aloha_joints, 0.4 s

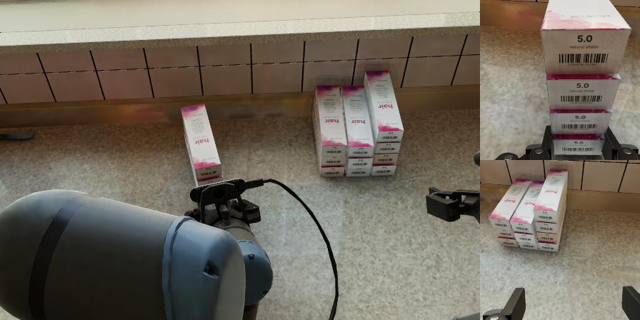R joints -77 -97 -140 16 88 3, 549 -325 164, 76 12 -64, 15 -99 0, 88. L joints -109 -135 -116 30 116 -20, 635 67 26, 81 18 -56, 22 -98 0, 45. Camera 5 -3 897, 65 2 -76, -2 -100 -4
[-1.910, -2.349, -2.024, 0.522, 2.028, -0.349, 0.52, -1.336, -1.686, -2.450, 0.272, 1.528, 0.050, 1.00]

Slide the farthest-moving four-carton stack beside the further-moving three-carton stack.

[-1.926, -2.354, -1.996, 0.504, 2.024, -0.345, 0.41, -1.336, -1.686, -2.450, 0.272, 1.528, 0.050, 1.00]
